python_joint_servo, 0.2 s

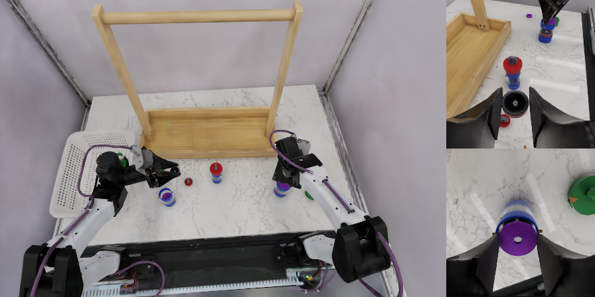R joints 12 73 50 -47 16 35, 248 -273 98, 39 -18 -90, -42 -91 1, 46. L joints -9 69 31 27 66 10, 266 109 209, 25 -96 -7, -97 -26 1, 31. Camera -105 -36 965, 50 -2 -87, -6 -100 -1
right.servo_j([0.211, 1.276, 0.875, -0.824, 0.279, 0.610])
right.gripper.move(0.046)
left.servo_j([-0.158, 1.198, 0.538, 0.479, 1.153, 0.170])
left.gripper.move(0.031)

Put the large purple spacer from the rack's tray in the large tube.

right.servo_j([0.211, 1.281, 0.888, -0.825, 0.281, 0.611])
right.gripper.move(0.001)
left.gripper.move(0.000)
